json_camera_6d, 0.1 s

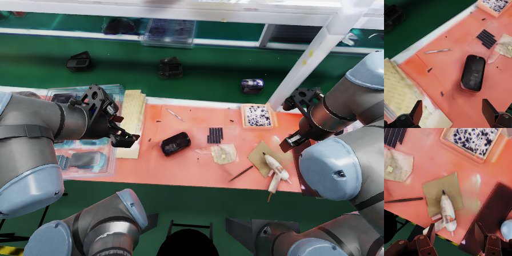R 324 55 529, 5 48 88, 90 -40 16, 62. L -199 2 525, 37 8 93, 69 64 -33, 88. Camera 673, -2 -43 -90
{"right": {"position": [0.324, 0.055, 0.529], "rotation": [-0.424, -0.784, 0.452, 0.904, -0.396, 0.162], "gripper": 0.062}, "left": {"position": [-0.199, 0.002, 0.525], "rotation": [0.622, -0.760, -0.185, 0.690, 0.645, -0.330], "gripper": 0.088}}

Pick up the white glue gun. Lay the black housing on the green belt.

{"right": {"position": [0.319, 0.105, 0.588], "rotation": [-0.523, -0.663, 0.535, 0.844, -0.492, 0.214], "gripper": 0.062}, "left": {"position": [-0.140, 0.050, 0.587], "rotation": [0.748, -0.602, -0.280, 0.485, 0.784, -0.388], "gripper": 0.088}}
